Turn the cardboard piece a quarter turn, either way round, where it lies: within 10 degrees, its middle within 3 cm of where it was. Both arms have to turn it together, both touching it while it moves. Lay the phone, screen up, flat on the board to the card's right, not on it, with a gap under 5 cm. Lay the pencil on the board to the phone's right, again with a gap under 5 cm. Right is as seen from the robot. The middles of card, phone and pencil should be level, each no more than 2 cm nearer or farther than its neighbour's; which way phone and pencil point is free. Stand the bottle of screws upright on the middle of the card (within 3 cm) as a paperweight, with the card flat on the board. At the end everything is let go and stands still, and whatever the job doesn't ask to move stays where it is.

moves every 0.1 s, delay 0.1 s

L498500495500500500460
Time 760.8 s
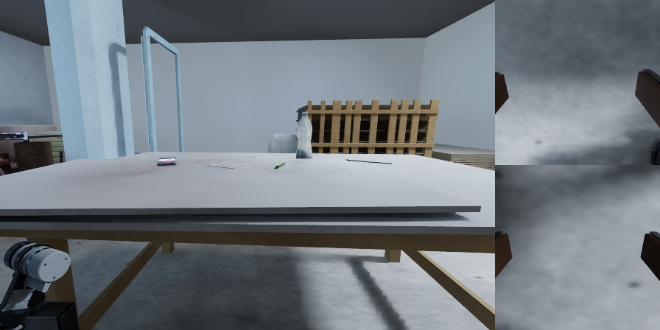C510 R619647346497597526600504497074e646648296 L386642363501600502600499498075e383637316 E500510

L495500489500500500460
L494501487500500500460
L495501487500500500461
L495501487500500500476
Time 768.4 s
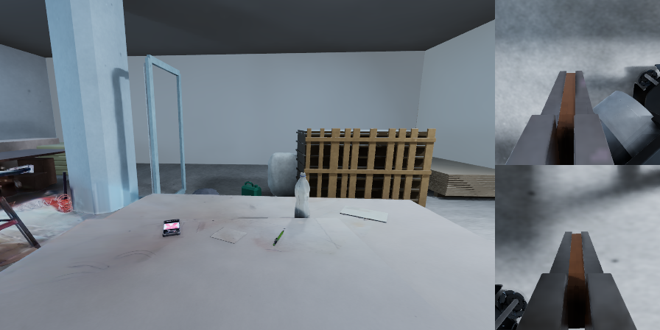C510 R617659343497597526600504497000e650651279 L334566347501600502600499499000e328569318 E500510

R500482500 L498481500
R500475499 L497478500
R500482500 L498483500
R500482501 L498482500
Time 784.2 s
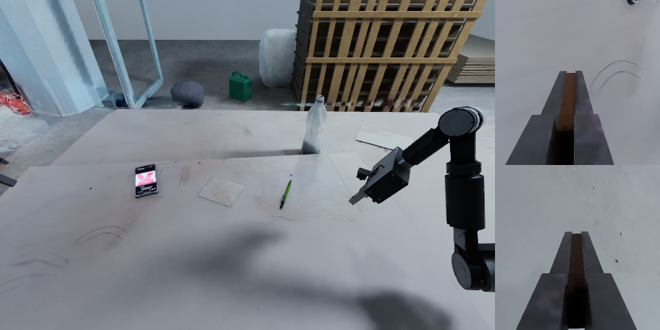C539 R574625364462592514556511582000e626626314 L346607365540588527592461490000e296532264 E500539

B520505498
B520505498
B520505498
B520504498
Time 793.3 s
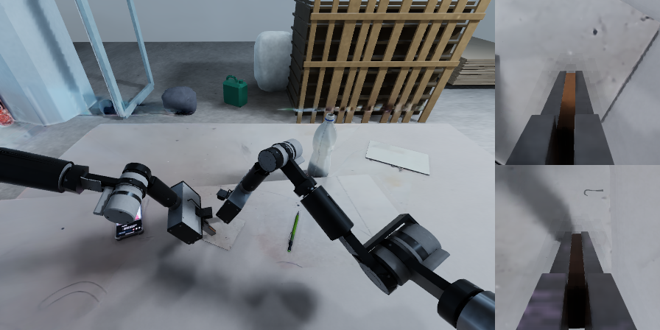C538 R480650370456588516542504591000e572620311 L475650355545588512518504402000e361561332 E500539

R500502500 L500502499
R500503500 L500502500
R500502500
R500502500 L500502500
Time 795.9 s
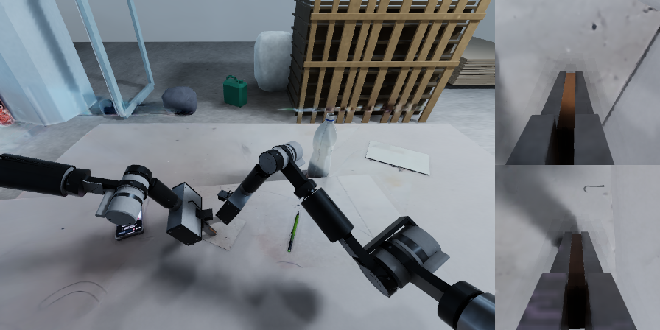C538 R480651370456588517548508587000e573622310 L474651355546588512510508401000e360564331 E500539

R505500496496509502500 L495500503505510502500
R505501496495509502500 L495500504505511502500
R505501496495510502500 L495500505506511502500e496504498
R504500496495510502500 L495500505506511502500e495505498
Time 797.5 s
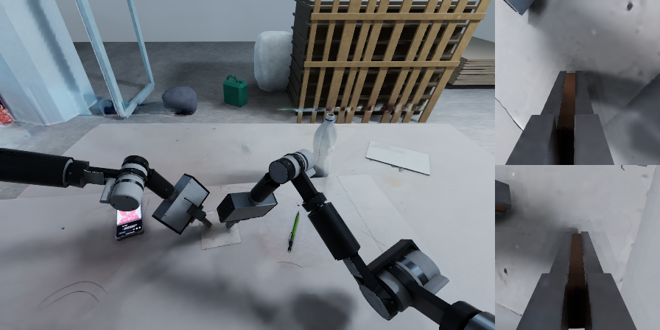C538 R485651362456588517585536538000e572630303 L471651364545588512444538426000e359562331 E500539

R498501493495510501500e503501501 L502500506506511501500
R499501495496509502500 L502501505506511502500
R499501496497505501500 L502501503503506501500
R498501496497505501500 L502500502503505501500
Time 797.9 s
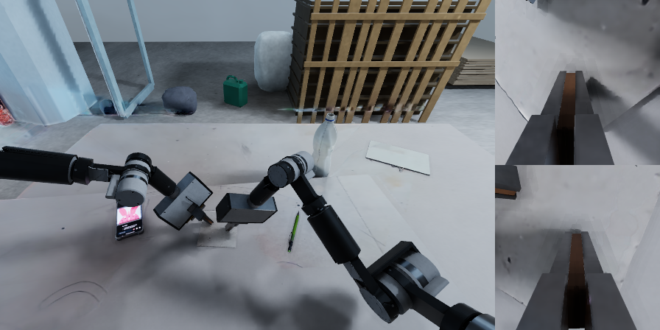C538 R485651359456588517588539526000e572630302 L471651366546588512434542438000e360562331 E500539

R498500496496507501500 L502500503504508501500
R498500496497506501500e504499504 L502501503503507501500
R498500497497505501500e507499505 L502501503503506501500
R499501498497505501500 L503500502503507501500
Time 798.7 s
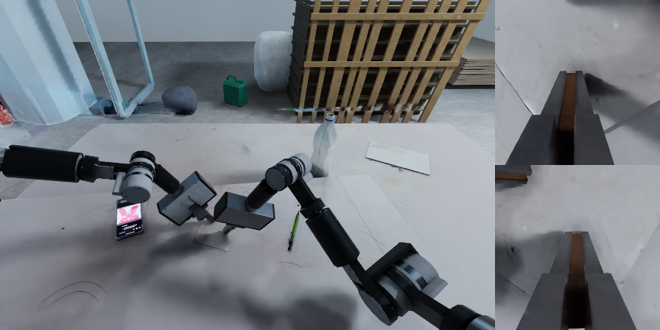C538 R483651357455588517590544507000e572631301 L473651368546588512423546456000e362562332 E500539

R499501498498504500500 L502500501502504501500
R498500498498503501500 L502500501502504501500
R498500498498503501500 L502501502502505501500
R499501499498503500500 L501500501502503500500
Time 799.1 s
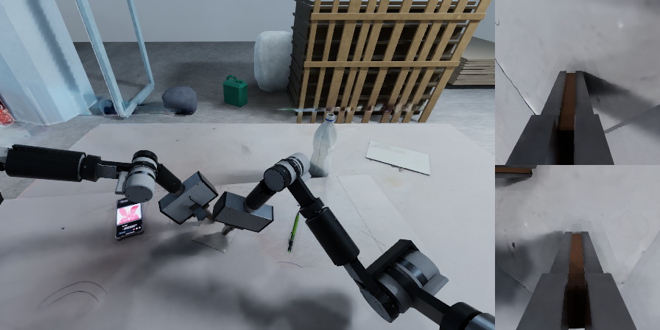C538 R482651356456588517589545501000e573630302 L474652369545588512419546463000e363562332 E500539

R499501499498503500500e504498505 L501500501502502500500
R498500499498503501500e505498505 L502501501502504501500
R499500499499503501500 L502501501502504501500
R498500498499504500500 L502500501502504500500
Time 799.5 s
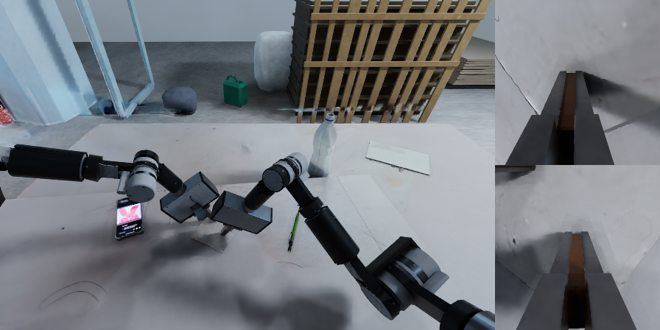C538 R481652356456588516589546496000e573630303 L475652369545588512418547468000e364562333 E500539

R498501498498504500500 L502500500502504500500
R498501499498502501500 L502501500501503501500
Re504498504
Re504498505
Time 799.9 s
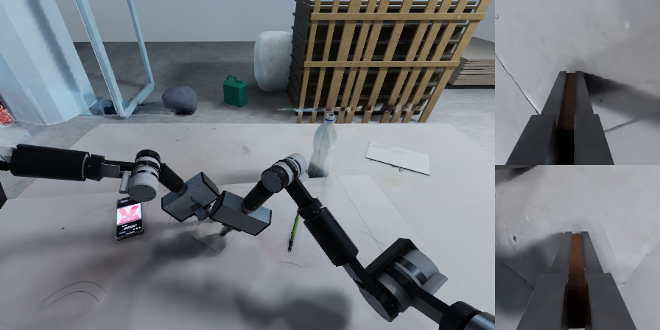C538 R481652355455588516588546492000e573630303 L475652370545588512416547473000e365562333 E500539

L500500500
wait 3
R500499500 L500499500
R500498500 L500498500
hold
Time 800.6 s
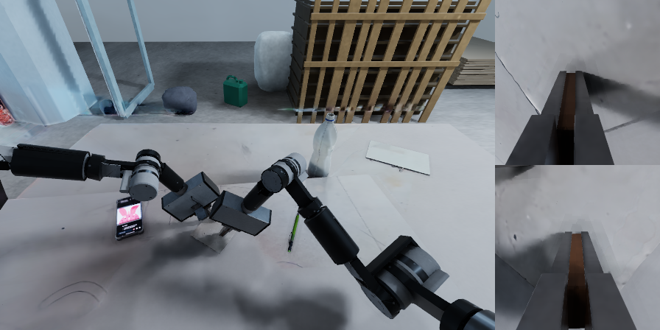C538 R481652355456588516588546492000e573630303 L475652369545588512416547473000e365562333 E500539

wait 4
L500500500
R500501500 L500501500
R499502501 L500502500
R499502501 L501502500
hold
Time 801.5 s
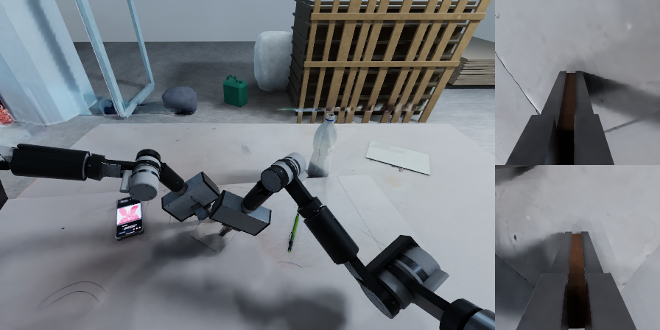C538 R480652356455588516588546492000e573629304 L476652370545588512416547473000e365562333 E500539

hold
R501500500501498500500 L499501499499498500500
R502500500502496499500 L498501499498496499500
R502501500501497499500 L498500499498497499500
R502501501501498499500 L497500499498497500500
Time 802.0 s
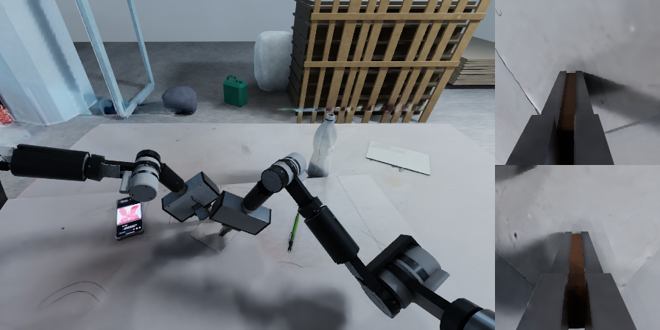C538 R481652356455588516589546496000e574629304 L475652369546588512417547469000e365562333 E500539

R503500502502497499500e508497507 L497501498498496500500
R503500502502496499500e509497507 L498501498498495500500
R503501502502496499500 L498501499497495500500
R502501502502497499500 L498501499497496499500
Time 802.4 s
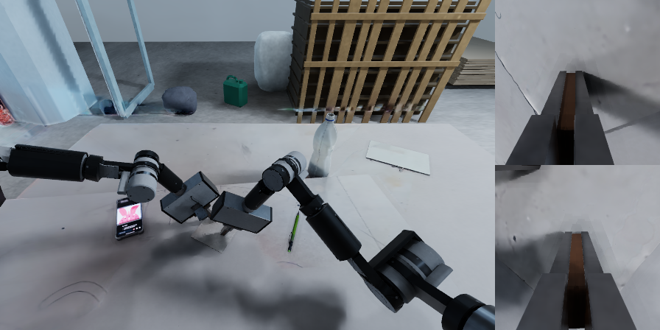C538 R481652356455588516589545501000e576628306 L475652369545588512420546463000e364562333 E500539

R502501501 L498501499
hold
hold
hold
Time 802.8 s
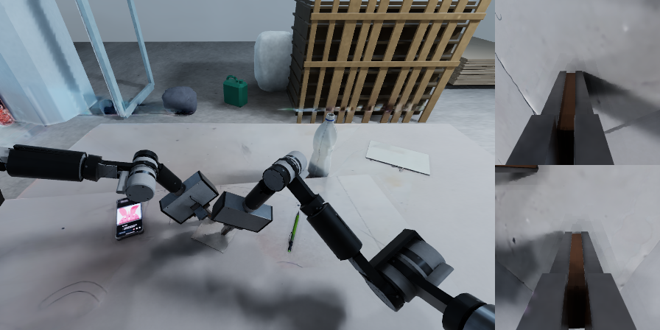C538 R482652356456588516589545503000e576628306 L474652369546588512421547461000e364563332 E500539

R500500500 L500500500
hold
R500499500 L500500500
L500499500
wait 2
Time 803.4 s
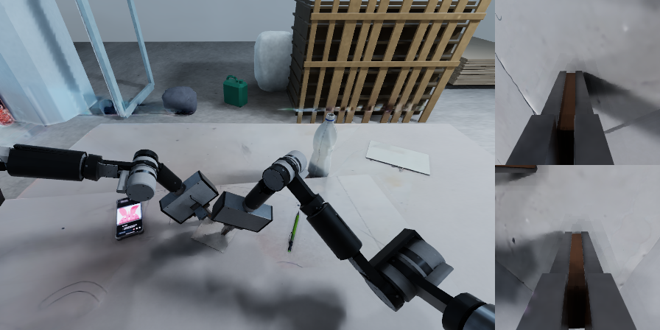C538 R482651356456588516590544503000e576627307 L474652369546588512421546460000e363561332 E500539

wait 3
R500488500 L500486500
R500477500 L500473500
R505469500500500501540 L493460501501500500538
R511465500500500501540 L484451501501501500538
R507479501500500500522 L489469501500501499521
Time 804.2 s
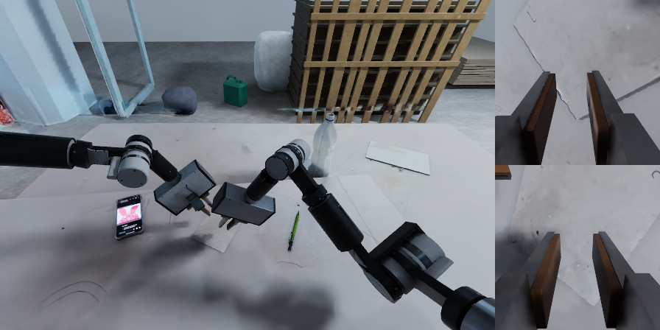C538 R484640356456588516590544503040e576624309 L471636369545589512420546461038e361556331 E500539

R501494501 L498491501
R500500500
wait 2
L491503508501500502500e499499500
L466509526504500508500e494501498
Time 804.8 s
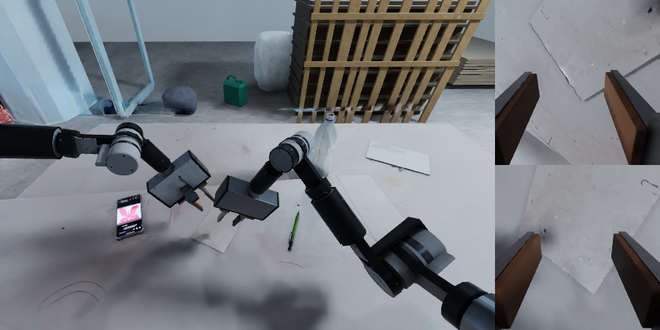C538 R485638356456588516590544503040e576623311 L469635370545589512420546461038e357553330 E500539

L435516544505499515500e487503496
L408520552504499519500e482505494
L390519550502500522500e479506492
L383516540499500522500e479506492
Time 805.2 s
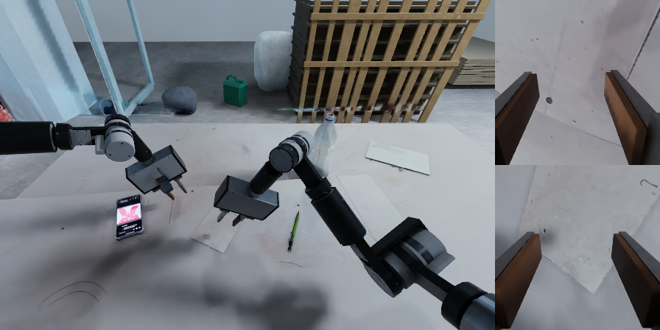C538 R485638356456588516590544503040e576623311 L431642391518597517410523464038e352555328 E500539

L391512526496500519500e481505492
L411508513495500515500e485504493
L446504505496499509500e491503496
L480501502499499503500e497501498
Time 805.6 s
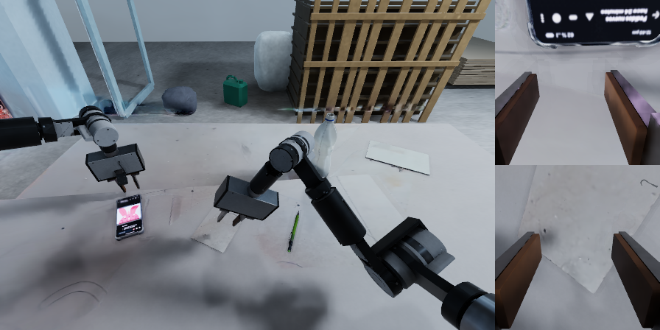C538 R485638356456588516590544503040e576623311 L394646398496599511407500463038e345556325 E500539

L497500501
hold
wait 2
R507501502500501498500e501500500
R526506508498505493500e503500501
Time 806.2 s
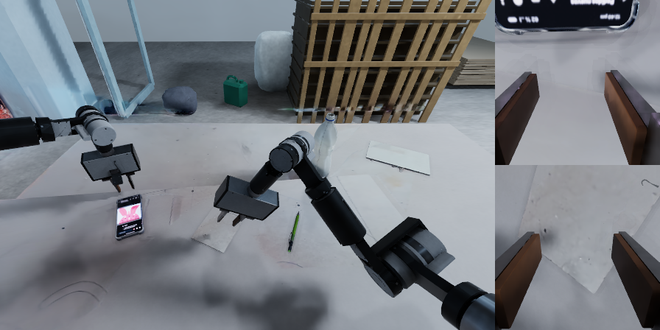C538 R486639357457589516590543502040e576623311 L393646398496599512407500463038e345557325 E500539

R549511512496509488500e506500502
R566512512493512485500e508501502
R575510508491514483500e508500503
R575507502490514483500e508500503
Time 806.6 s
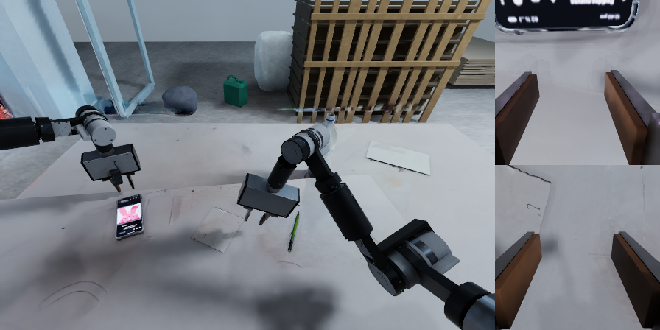C538 R513644361481598511596521483040e579623312 L393646398496599512407500463038e345557325 E500539

R568504497490514485500e508499503
R553501494491512488500e507499502
R531499495494507493500e504499502
R510499498498502498500e501500500
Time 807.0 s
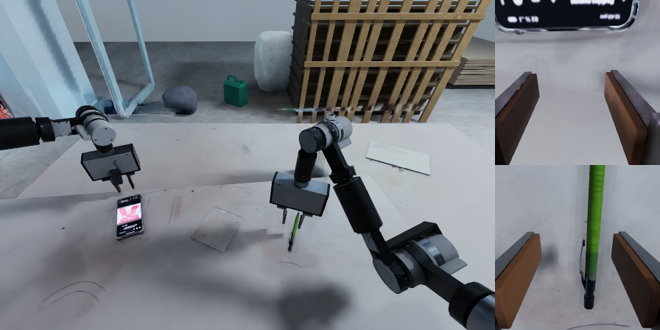C538 R536645358500600500594500466040e581623312 L393646398496599512407500463038e345557325 E500539

hold
hold
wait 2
R501505501
R501510501
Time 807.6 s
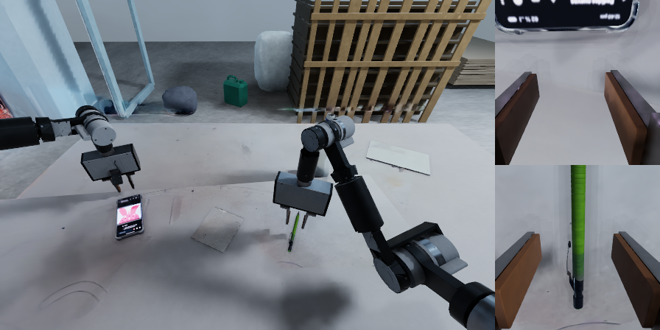C538 R536645359500600500594500466040e582623312 L393646398496599512407500463038e345557325 E500539

R501511500
R500510500
R500509500
R501508500
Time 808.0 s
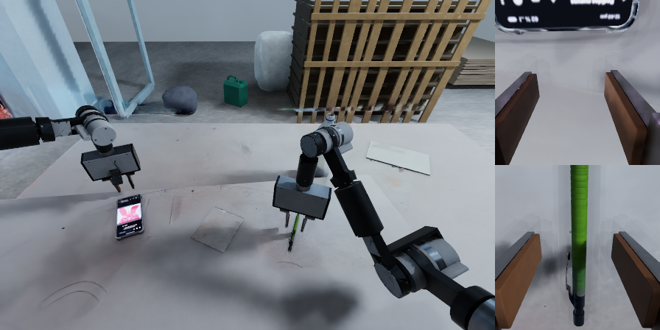C538 R536650359500600500594500466040e583625311 L393646398496599512407500463038e345557325 E500539

R501507501
R501506501
R500505500
R500502500500500500495
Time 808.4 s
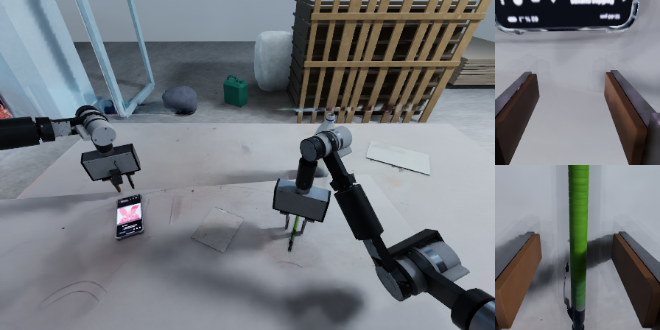C538 R536652359500600500594500466040e583627310 L393646398496599512407500463038e345557325 E500539

R500500500500500500495
R500500500500500500492
R500500500500500500492
R500500500500500500492
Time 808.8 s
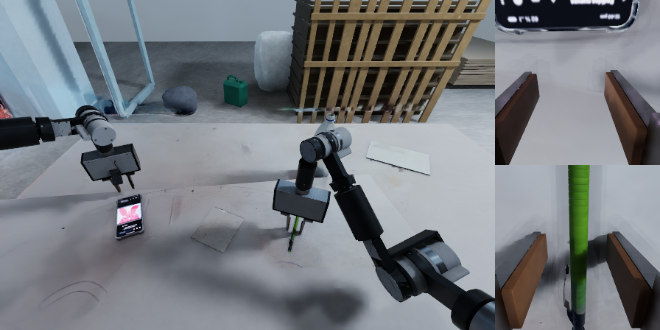C538 R536653359500600500594500466031e583627310 L393646398496599512407500463038e345557325 E500539

R500500500500500500492
R500500500500500500492
R500500500500500500492
R500500500500500500492
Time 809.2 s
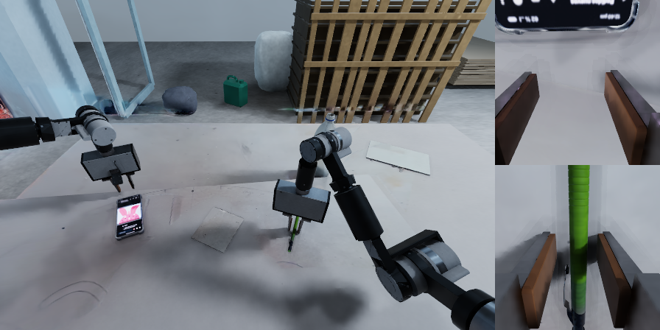C538 R536653359500600500594500466020e583627310 L393646398496599512407500463038e345557325 E500539

R500500500500500500492
R500500500500500500492
R500500500500500500494
R500500500500500500495
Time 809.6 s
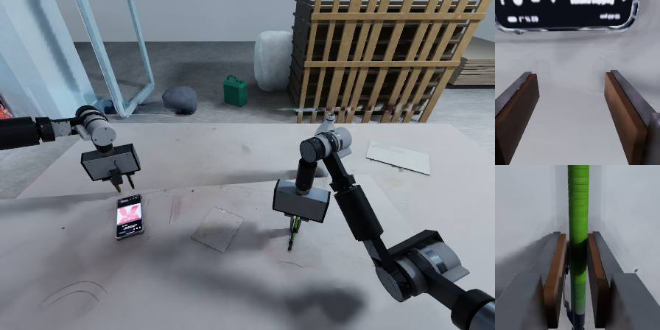C538 R536653359500600500594500466009e583627310 L393646398496599512407500463038e345557325 E500539

R500500500500500500495
R500499500500500500495
R500499500500500500495
R500500500500500500506
R500489500
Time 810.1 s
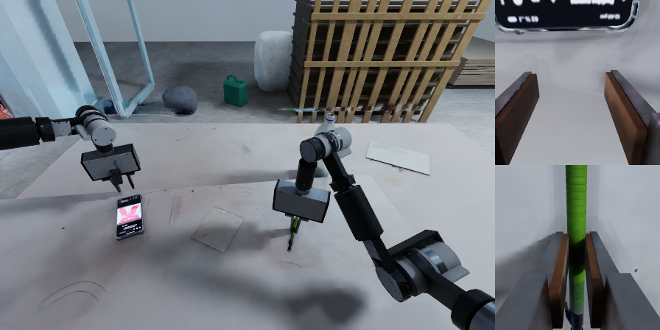C538 R536653359500600500594500466008e583626310 L393646398496599512407500463038e345557325 E500539

R500478500
R500484501
R500495501
hold
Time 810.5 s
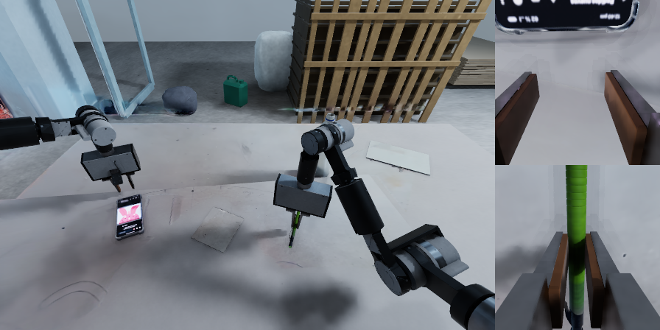C538 R537647359500600500594500466009e582624312 L393646398496599512407500463038e345557325 E500539

hold
R496502503500493500500
R493504507500485500500
R492505508499483500500
R492504508499483500500
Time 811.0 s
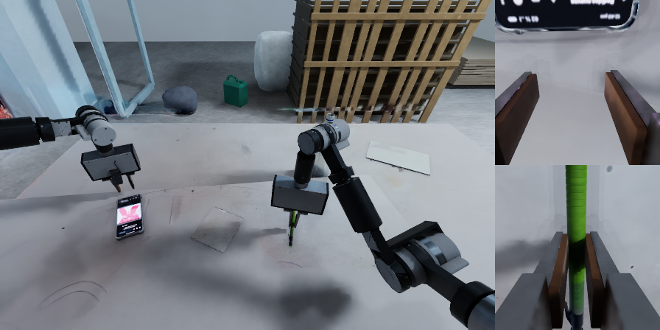C538 R534649361500600499599500483009e583622313 L393646398496599512407500463038e345557325 E500539

R493504507500483500500
R493505507500483500500
R496507505500491500500
R499508501
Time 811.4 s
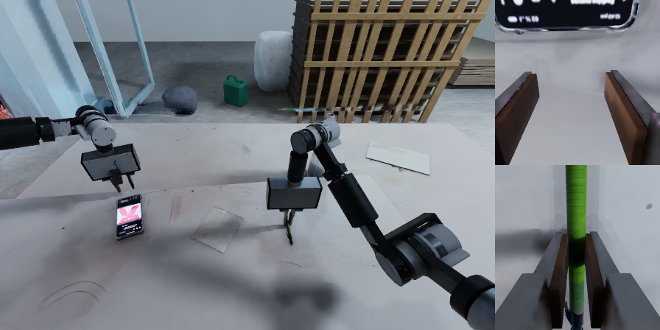C538 R531651364500600499600500504009e583620315 L393646398496599512407500463038e345557325 E500539

R500505500500500500516
R500501500500500500516
R500500500500500500507
hold
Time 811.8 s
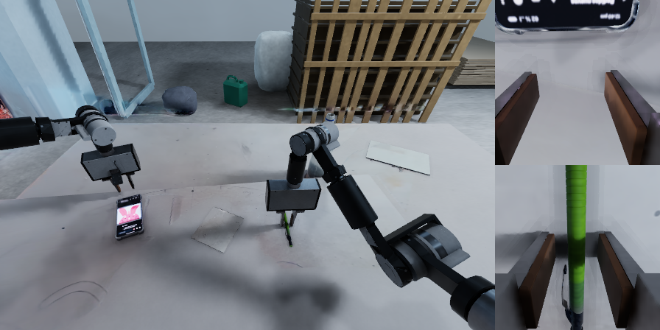C538 R531652364499600499600501504024e583620315 L393646398496599512407500463038e345557325 E500539

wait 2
R500489500
R500478500
R504462497500500500532e492485507
R508451494500500500532e492481509
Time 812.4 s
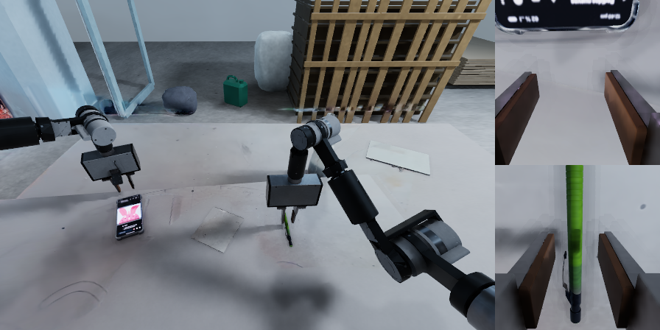C538 R533643363500600499600500504045e582617317 L393646398496599512407500463038e345557325 E500539

R503471497501500501511
R500493501
hold
hold
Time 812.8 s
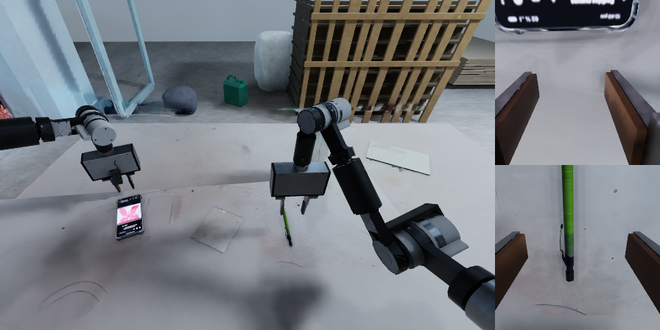C538 R533636362499600500600501504056e582614318 L393646398496599512407500463038e345557325 E500539

hold
R501499505501499501500e502500501
R503498520506498505500e510502501
R508495539514498509500e520507502
R516489554520497511500e528510501
R525480564525496511500e534511500
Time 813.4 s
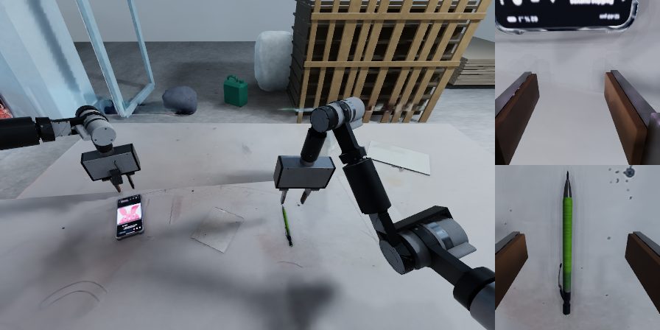C538 R536633378487597519599511510056e589617319 L393646398496599512407500463038e345557325 E500539

R534469570529496510500e540512499
R544457569532497508500e543512497
R553447562534498504500e543513494
R558442552534500501500e542512493
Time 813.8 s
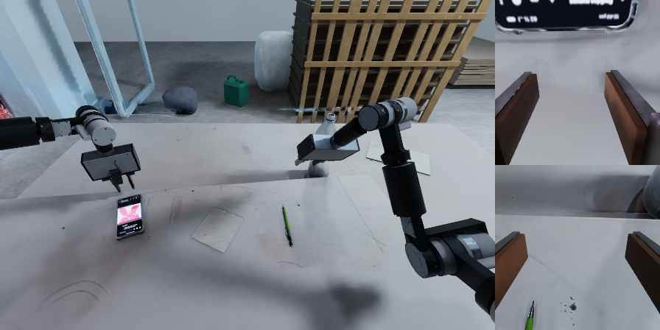C538 R554614408474575561596515523056e605622318 L393646398496599512407500463038e345557325 E500539

R557441540531501499500e539510492
R551446526526501497500e533507492
R540457515520501496500e524505493
R524474507512501497500e514503496
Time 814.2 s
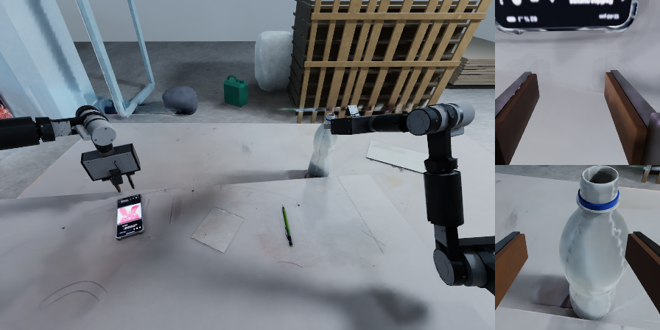C538 R575591421477545586597501525056e618625315 L394646398496599512407500463038e345557325 E500539

R509491502504501499500e506501498
hold
hold
hold
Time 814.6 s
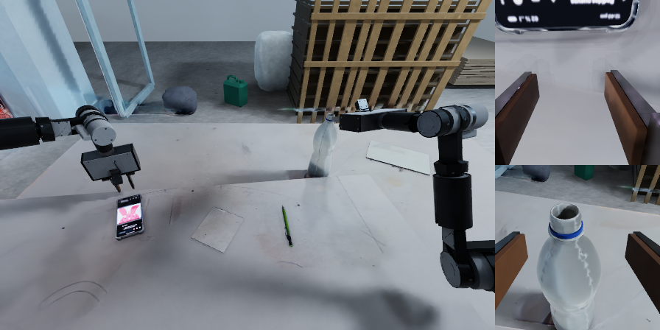C538 R577589422478542588597500524056e621625314 L394646398496599512407500463038e345557325 E500539

hold
L500501500
L500502500
L500502500
L500502500
L500502500
L500503500
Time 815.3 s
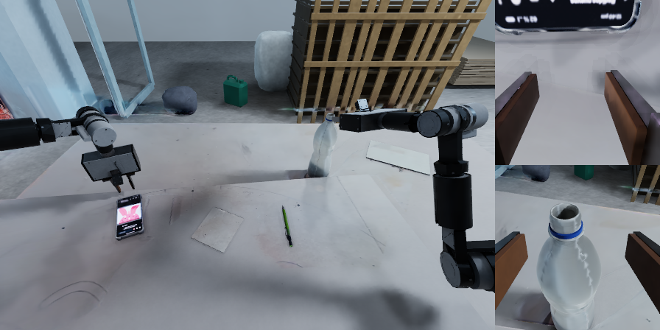C538 R577589422478542588597500524056e621625314 L393647398496599512407500463038e345557325 E500539

L500503500
L500502500
L500502501
L500503501
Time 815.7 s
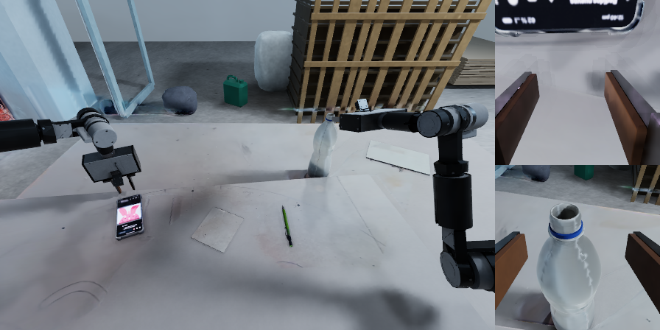C538 R577589422478542588597500524056e621625314 L393648398496599512407500463038e345558325 E500539

L500503500
L500502500
L500502500
L500502500
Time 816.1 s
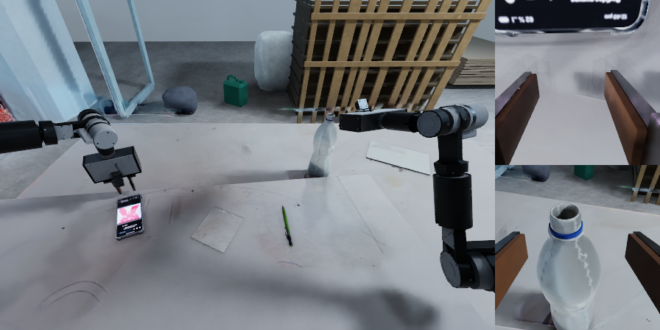C538 R577589422478542588597500524056e621625314 L393649398496599512407500463038e345558325 E500539

L500502500
L500502500
L500503500
L500503500
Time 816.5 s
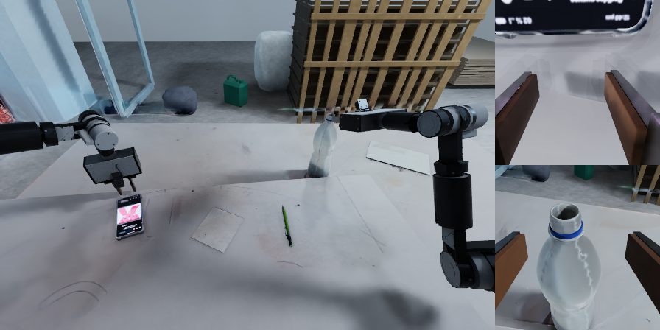C538 R577589422478542588597500524056e621625314 L393650398496599512407500463038e345559325 E500539

L500502500
L500502501
L500502501
L500502500
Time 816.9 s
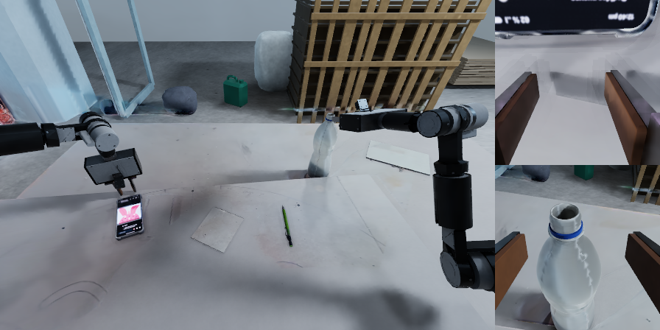C538 R577589422478542588597500524056e621625314 L393651399496599512407500463038e345559326 E500539

L500502500
hold
hold
hold
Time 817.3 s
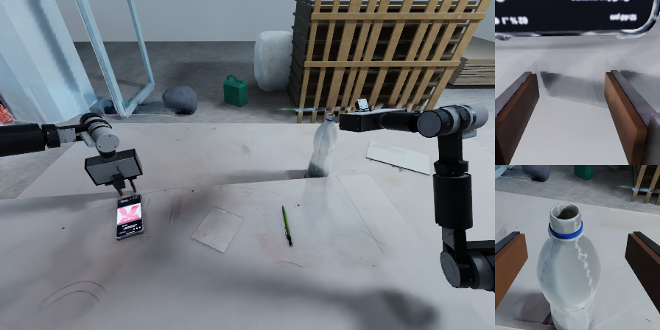C538 R577589422478542588597500524056e621625314 L393651399496599512407500463038e346559326 E500539

hold
L502501496499501501500
L504502491
L507501489498502500500
L507500489497503499500
L508500489497504499500
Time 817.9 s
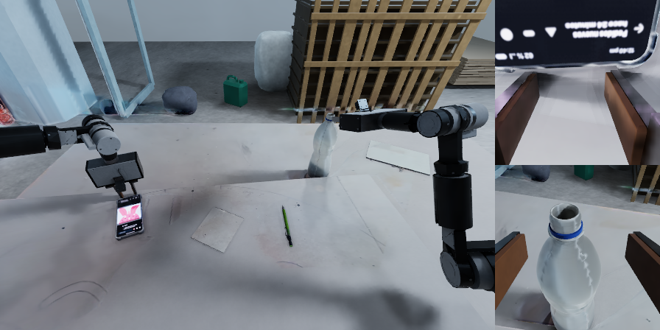C538 R577589422478542588597500524056e621625314 L396652394496600509406499466038e346559326 E500539

L509500489497505499500
L507500491498504499500
L506500491498503499500
L507500489498504499500
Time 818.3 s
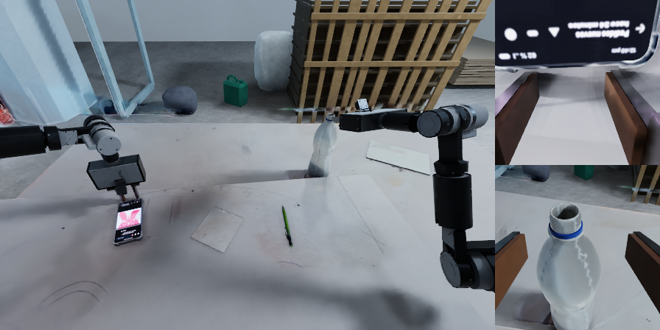C538 R577589422478542588597500524056e621625314 L399652390497600505404499472038e346559326 E500539

L508500488498505499500
L507500487498504499500
L505500490498503500500
L505500490498504500500
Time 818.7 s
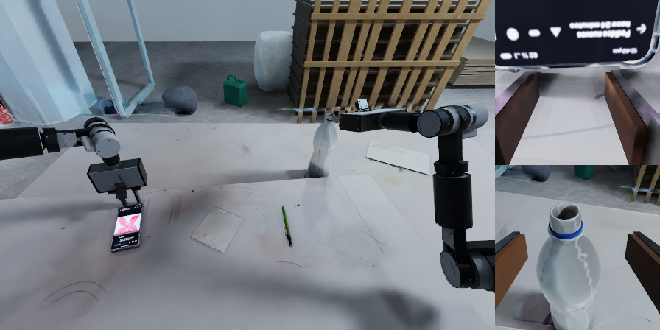C538 R577589422478542588597500524056e621625314 L402652385498600502403499478038e345559325 E500539

L507500489499504499500
L507500488499504499500
L506499487498504500500
L505499490498504500500
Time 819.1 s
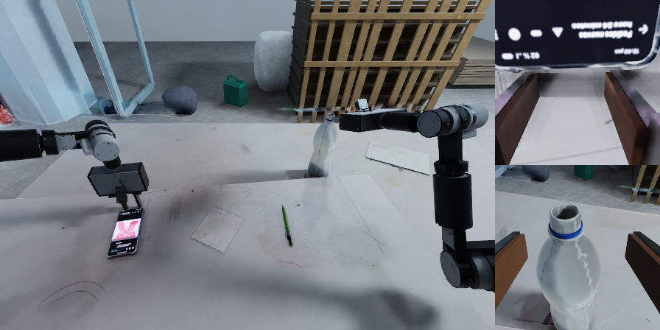C538 R577589422478542588597500524056e621625314 L404653380499600500401499484038e344559325 E500539

L505500490499504500500
L505500488500504500500
L505499487500504500500
L505499487499504500500
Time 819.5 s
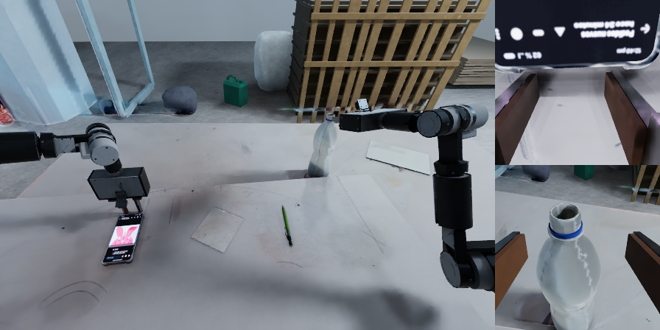C538 R577589422478542588597500524056e621625314 L407653375499600499400499490038e344559325 E500539

L504499490499503500500
L504499490500504500500
L504500488500505500500
L504500487500504499500
